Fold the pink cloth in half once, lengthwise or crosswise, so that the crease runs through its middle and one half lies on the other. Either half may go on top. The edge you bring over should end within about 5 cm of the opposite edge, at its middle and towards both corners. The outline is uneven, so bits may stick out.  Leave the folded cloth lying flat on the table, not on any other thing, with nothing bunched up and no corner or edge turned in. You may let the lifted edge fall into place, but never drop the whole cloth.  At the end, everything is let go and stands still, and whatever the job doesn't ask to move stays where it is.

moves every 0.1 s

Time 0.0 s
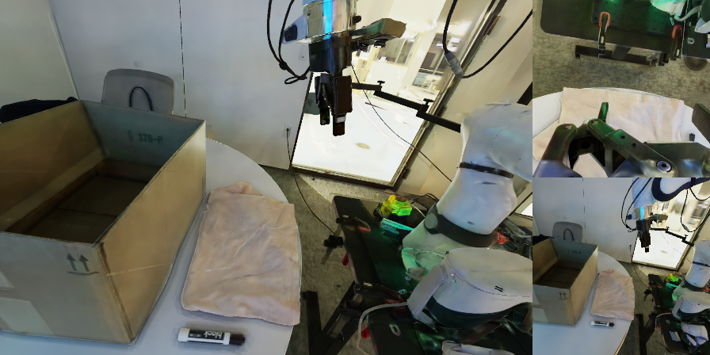C532 R540537361529595490504489401087e635440348

R500512500502508501460
R499523500503516501460
R499534500504524502460
R500539500505528502462
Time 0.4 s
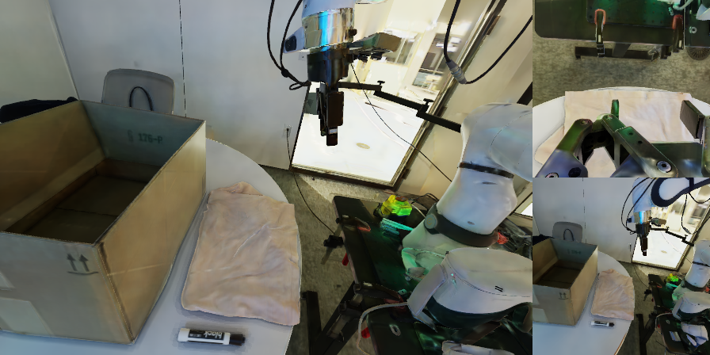C532 R540543362526596490491492401063e634440348

R500541499505529502471
R500540498505530502480
R499540498505530503489
R499539498505530503500
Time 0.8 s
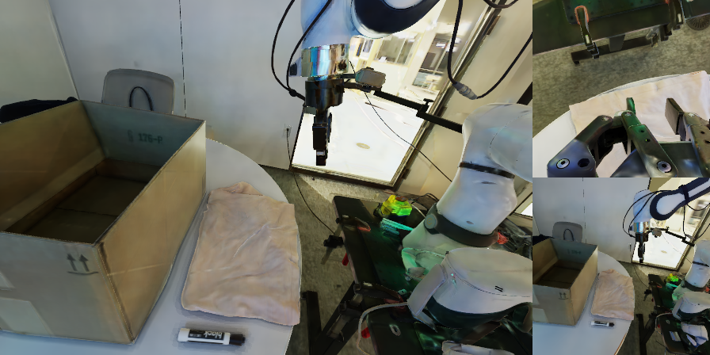C532 R540555362521597488464496407038e633440348

R499539499505530503500
R499539499505531502500
R499539499505531502500
R499539499505530502500
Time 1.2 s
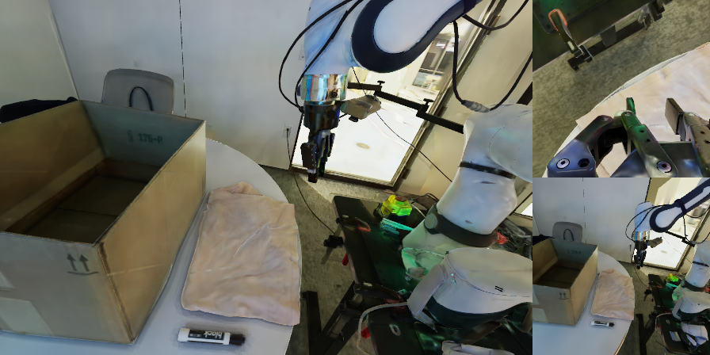C532 R540567362515598488439499420038e630440347

R499539499505530502500
R499540499506530502500
R499540500505531502500
R499540500505531502500
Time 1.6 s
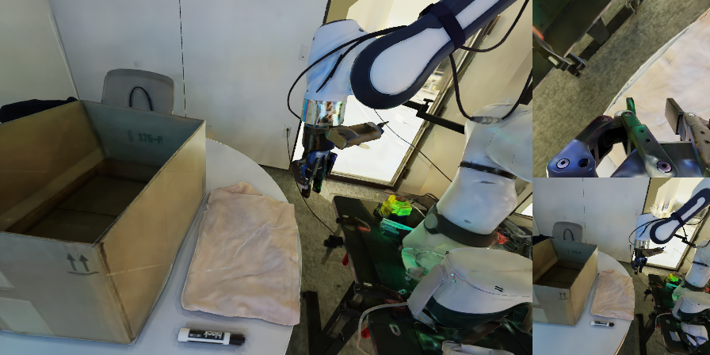C532 R539578361509599490420502441038e624440348

R499540500505530502500
R499540500505530502500
R499541500505530502500
R499541500505530502500
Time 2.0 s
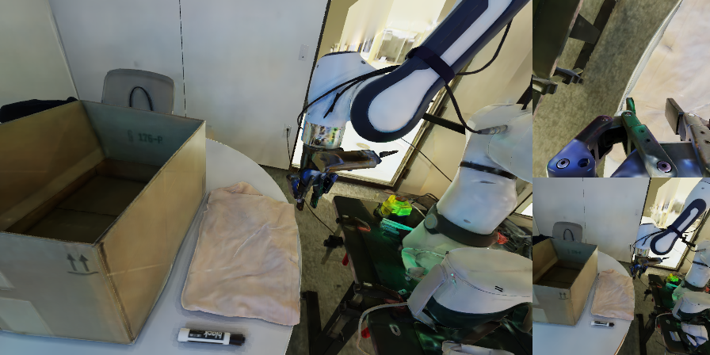C532 R539590361504600493406502466038e616441349

R499539500504529501500
R500535501504526501500
R499530502504522501500
R499520502503515500500
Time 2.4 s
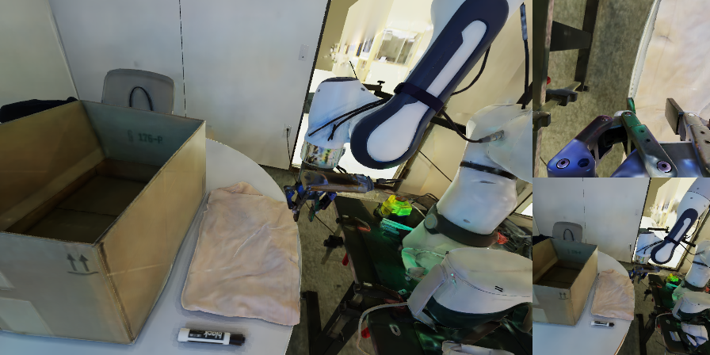C532 R539599361502600496401501489038e606443351

R499517502502512500500
R499513502502511501500
R498512502502510501500
R499512502502509501500
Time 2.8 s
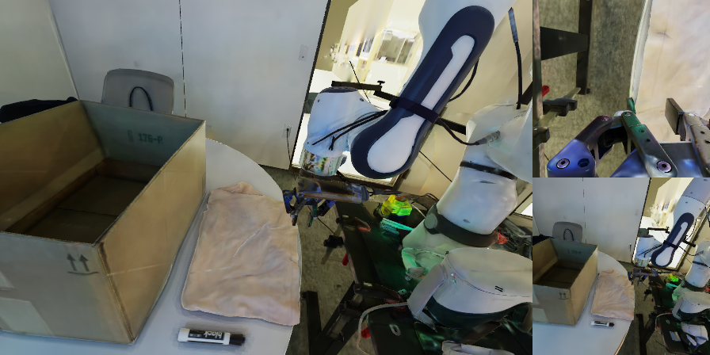C532 R539603361501600498400501498038e601444352

R500512502502509500500
R500512503502509500500
R500512503502509500500
R499509502502507501500
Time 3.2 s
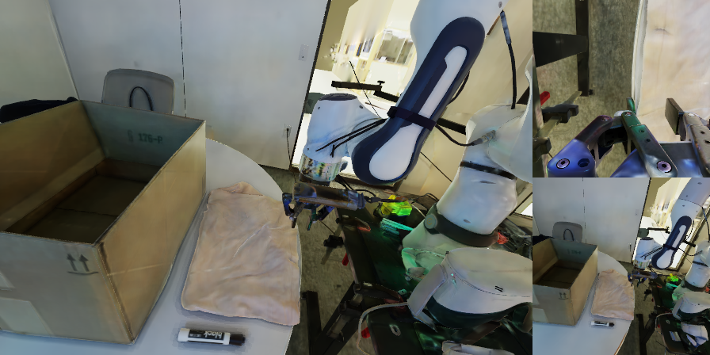C532 R539606361501600499400501505038e598445353

R499506501501505501500
R498503500
hold
hold
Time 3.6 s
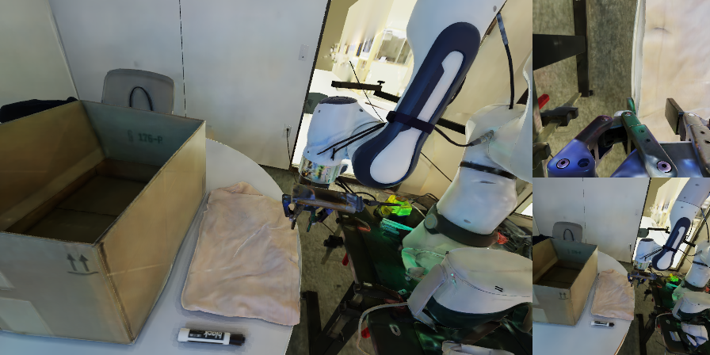C532 R539607361500600499400500508038e596446354

hold
hold
hold
hold
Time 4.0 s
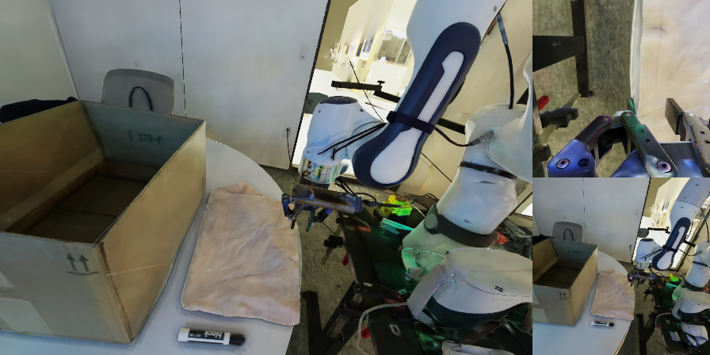C532 R539607361500600500400500510038e596446354

hold
R499509501
R499518501
R499520500
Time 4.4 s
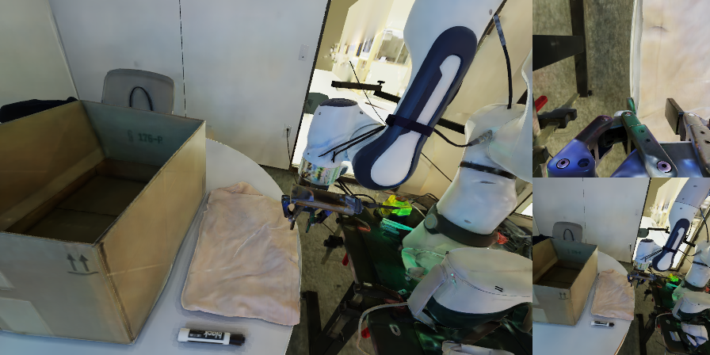C532 R539609362499600500400499510038e594447354

R499523500
R498522500
R497521500
R497519500
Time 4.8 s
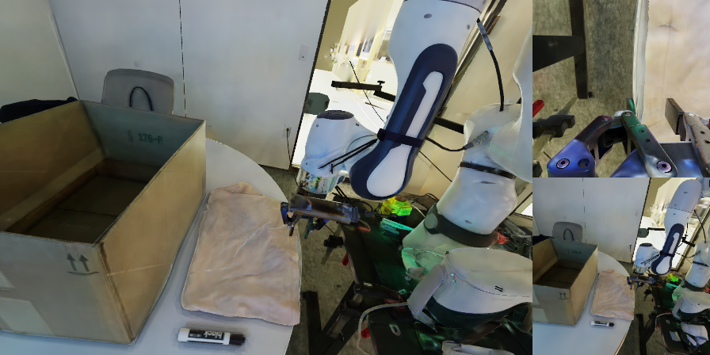C532 R539615362499600500400499510038e587450355

R497518500
R497517500
R497515501
R497512501
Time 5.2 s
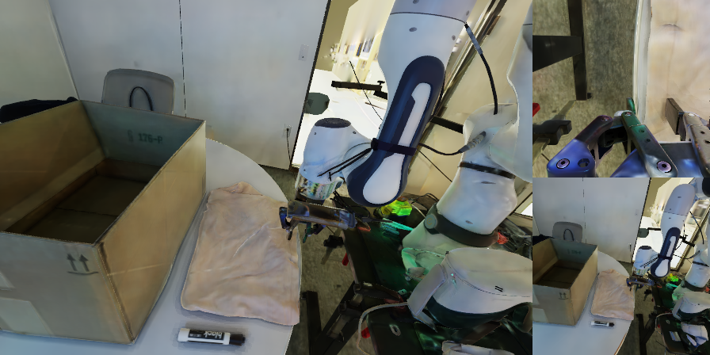C532 R539619362499600500400499510038e583453356

R498511500
R499509500
R499507500
R499505500500500498462
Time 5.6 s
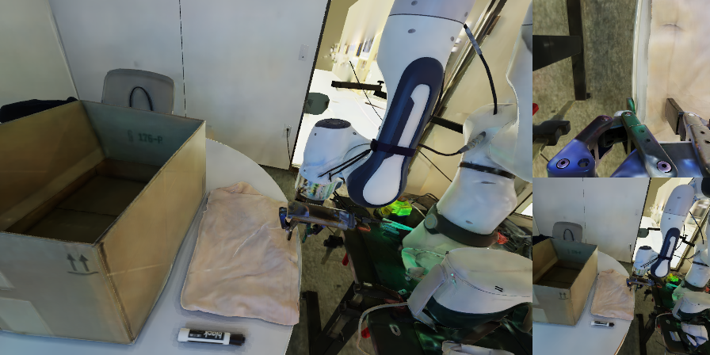C532 R539619362499600500400499509038e583453356

R499504500500500498462
R500504500500500498464
R504506500500500497473
R508506499499500497482
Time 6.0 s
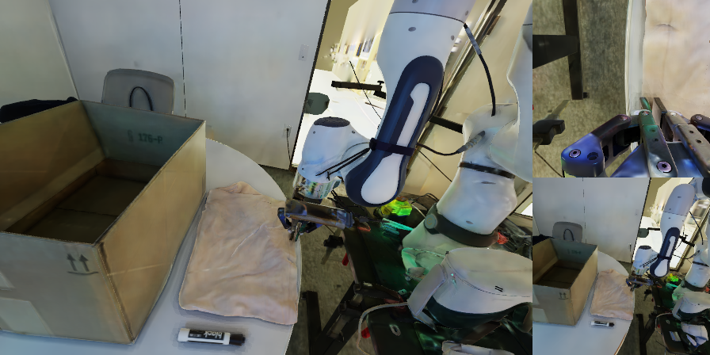C532 R536618362497600500400497509009e583453355

R507507499499500497490
R507507499499500497492
R507507499499500497492
R507506499499500497492
R507506499499500497492
R507506499499500497492
R507506499
R507506499
R507506499
R507505499
R507504499
R507503499
R500500500500500500492
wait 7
R503487500500500499492
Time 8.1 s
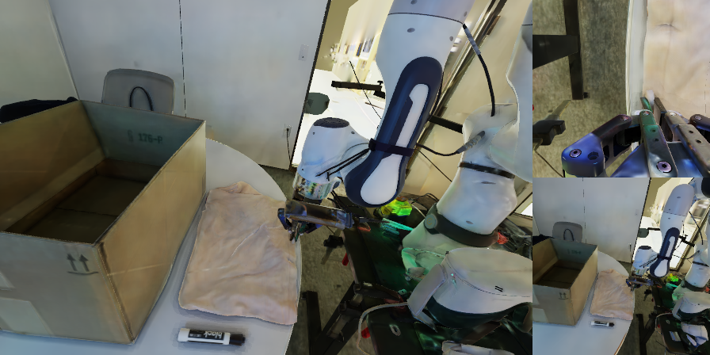C532 R537618362498600500400498509009e583453355

R506474500499500497492
R510456500499500497492
R513440500
R515428500
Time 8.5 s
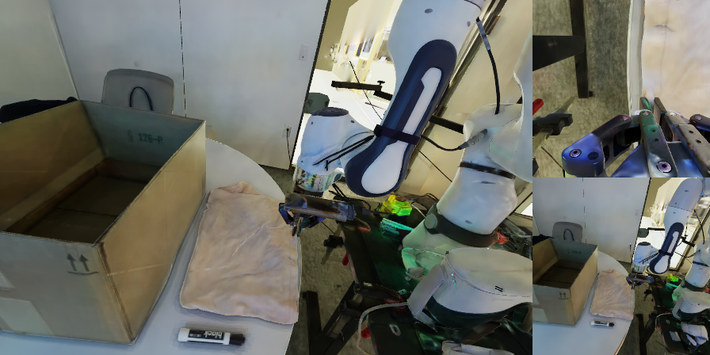C532 R537611362501600500401501511009e592449354

R519422500
R521420499
R521421499500497501492
R509427499500495502492
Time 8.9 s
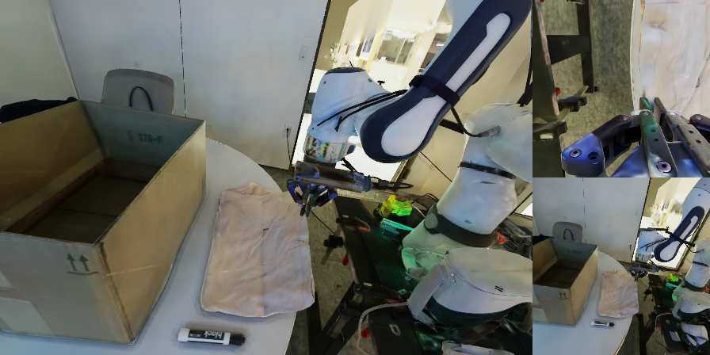C532 R539592362501600501401501511009e614441349

R496433499499494502492
R480449499499494502492
R468464498498494501492
R466478497498494500492
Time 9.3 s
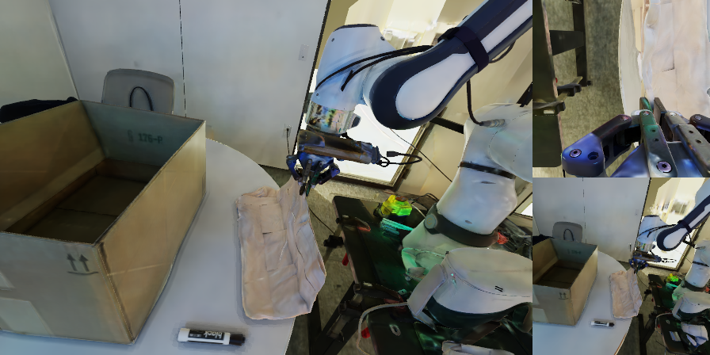C532 R534577363498600502400498507009e627440347

R461488496497494499492
R457494496497494499492
R459497496497494499492
R456501495497494500492
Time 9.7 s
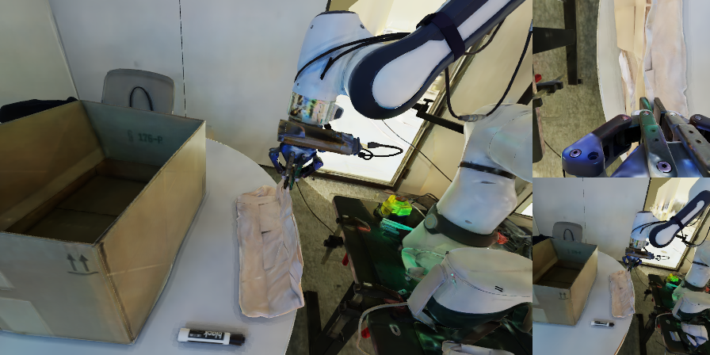C532 R524575363497600502400497505009e620440348

R453503495497494500492
R457503495497494501492
R454507495498494502492
R451511496498493503492
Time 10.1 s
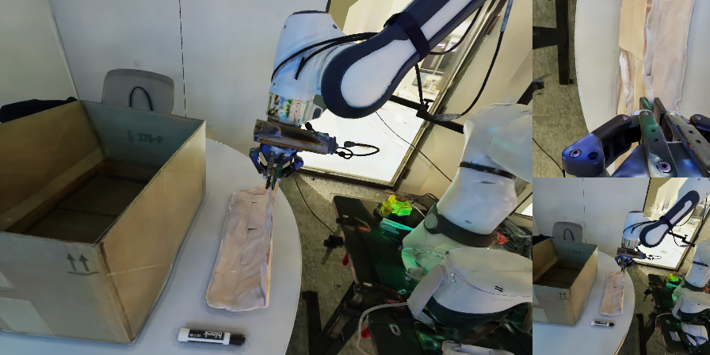C532 R511577363496600502400496501009e608442350

R455511496498493504492
R454515497498493505492
R454519497498493505492
R458517497498493505492
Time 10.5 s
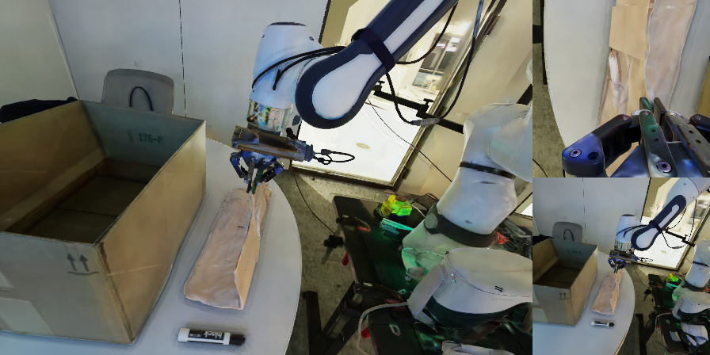C532 R500582363492600501400492497009e597446352

R458522496498493505492
R458525496498493506492
R462523496498494505492
R466529497498495505492
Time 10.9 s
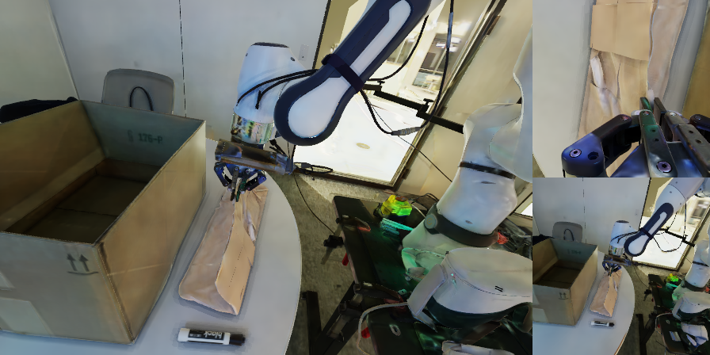C532 R491590363488599500401488494009e587451354

R469534497498495505492
R474532497498495504492
R479533497498496503492
R482530497498497503492
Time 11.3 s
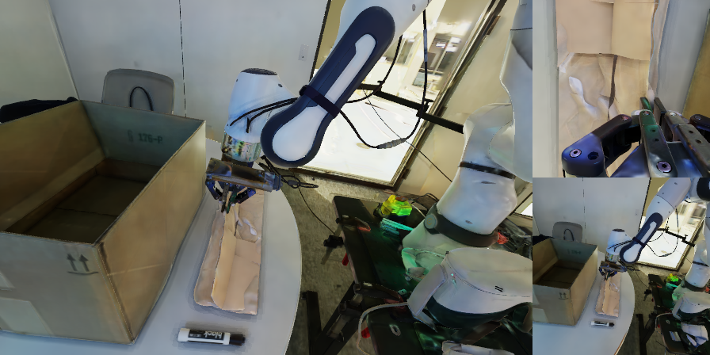C532 R485601363485599500401485492009e577457355

R484526497499497503492
R486521497499497503492
R489514498499497502492
R491510499499498502492
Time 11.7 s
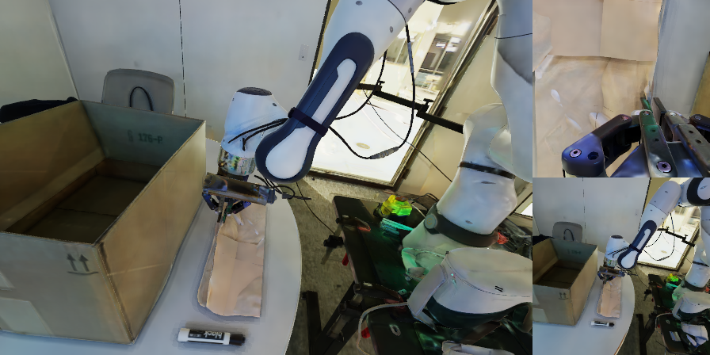C532 R483609362484599499402484492009e571462356

R492507500
R492506500
R493506500
R493506500
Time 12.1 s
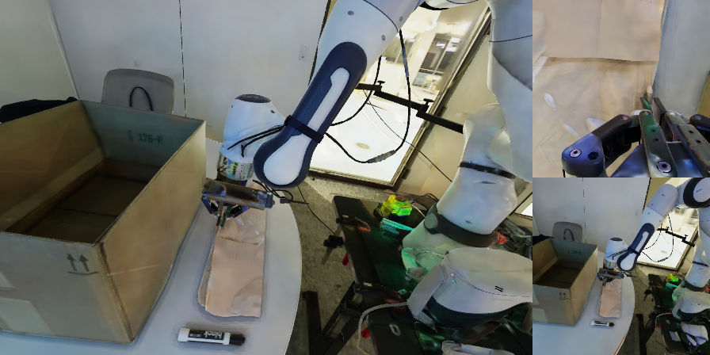C532 R483612362484599499402484492009e569464357

R493506500
R493505500
R493502500
R493499500
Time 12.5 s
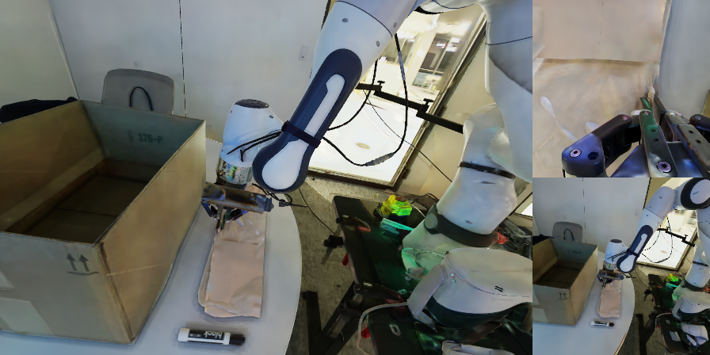C532 R483614362484599499402484492009e568466357

R493498500
R493497500
R495497500
R497497500
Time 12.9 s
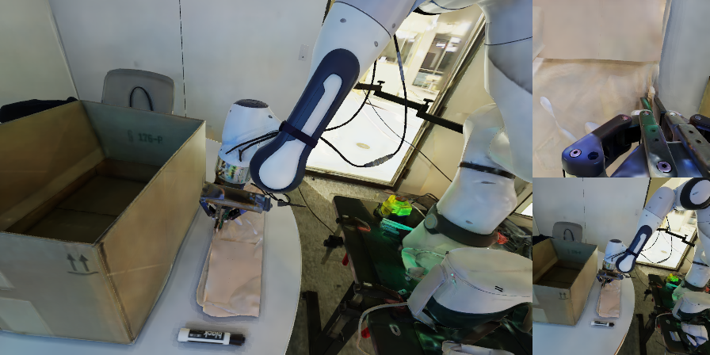C532 R481614362483599498402483491009e567466357

R498498500
hold
hold
hold
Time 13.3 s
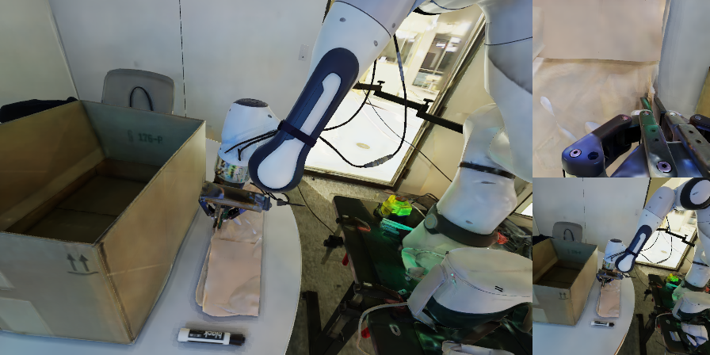C532 R481614362482598498402482490009e567466357

hold
hold
R501499500500500499519
R501499500500500499519
R501500500500500499519
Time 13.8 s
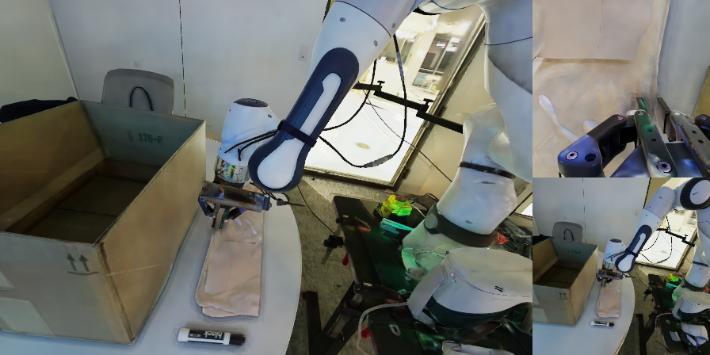C532 R481614362482598498402482490021e567466357

R502500500500500499511
hold
hold
hold
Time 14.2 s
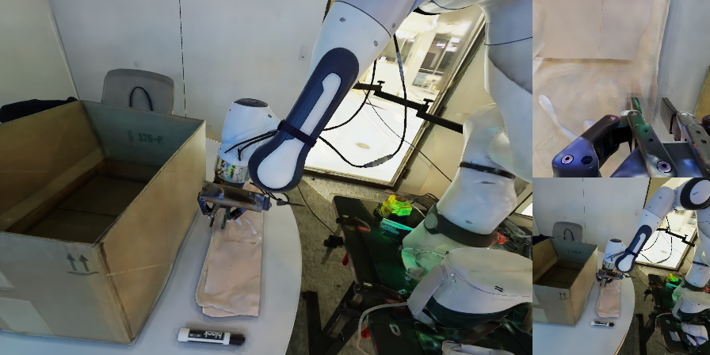C532 R481614362482598498402482490028e567466357

hold
hold
hold
hold
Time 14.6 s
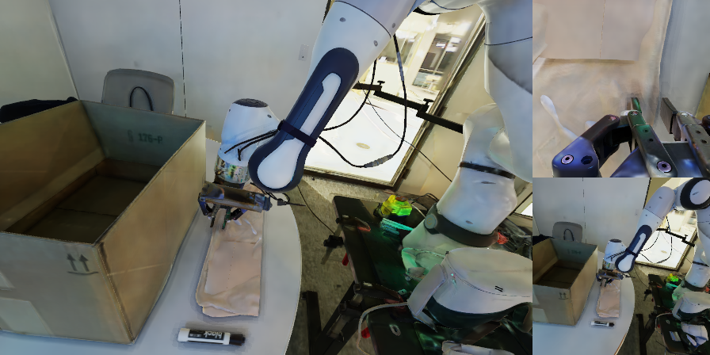C532 R481614362483599498402483490028e567466357

hold
R502486500
R504473500
R510457500500500500517
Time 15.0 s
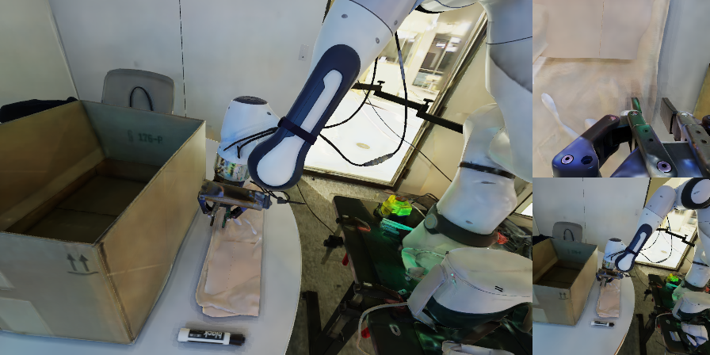C532 R481612362483599498402483490029e569464356

R516443500500500501517
R526433499500500501540
R534428498500500500532
R541429498500500500540
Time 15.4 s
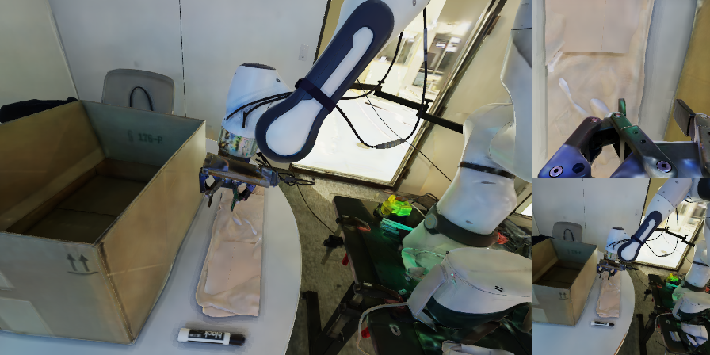C532 R484595362483599498402483490059e580455354

R544431498500500500533
R542442499500499500524
R539452500500499500516
R530470501500499501507
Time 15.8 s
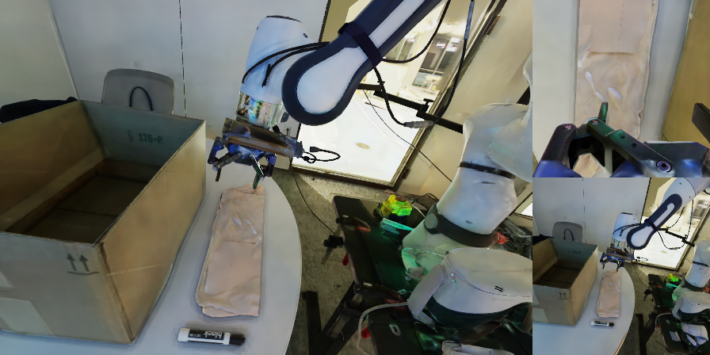C532 R492577361483599498402483490088e596446352

R521485502
R514495502
R510501503
R507502503
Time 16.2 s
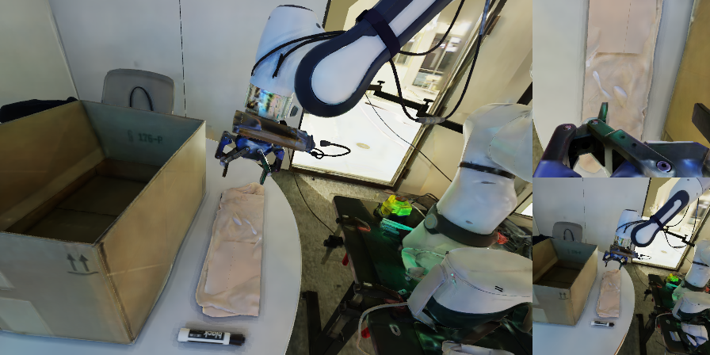C532 R495575361483599498402483490087e601444351

R505501503
R504499503
R502498502
R500498500
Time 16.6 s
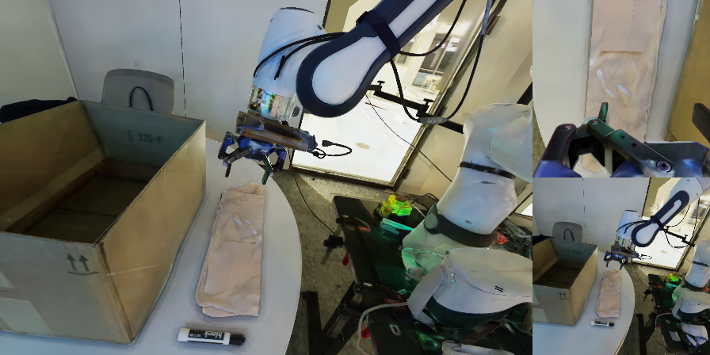C532 R497575362484599498402483490087e602444351

R499498499
R498499498
R498500499
hold
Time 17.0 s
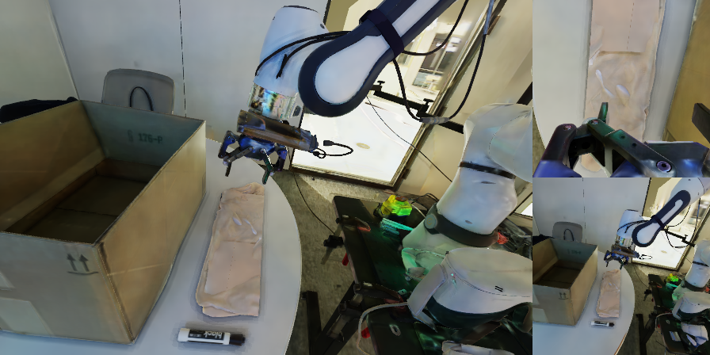C532 R497575362483598498402482489087e603444351

hold
hold
hold
hold
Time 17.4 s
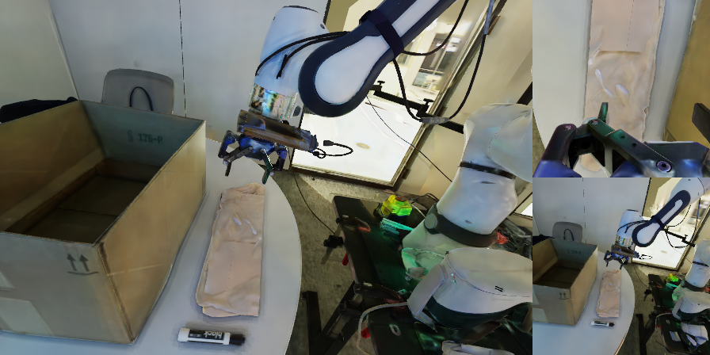C532 R497575362482598498402482489087e603444351

hold
hold
hold
hold
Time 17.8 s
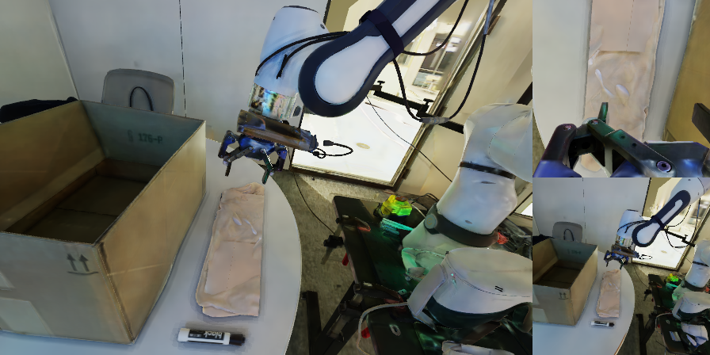C532 R497575362482598498402482489087e603444351

hold
hold
hold
hold
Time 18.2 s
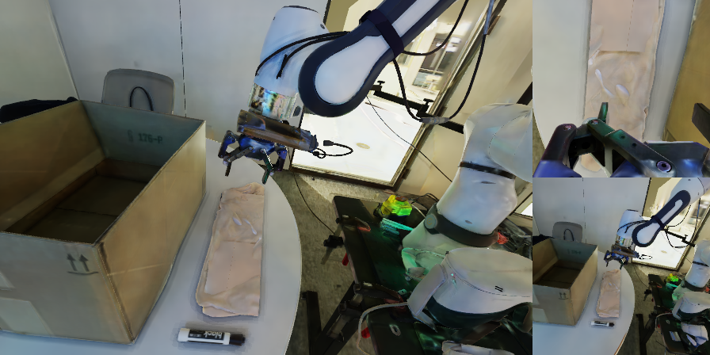C532 R497575362482598498402482489087e603444351

done
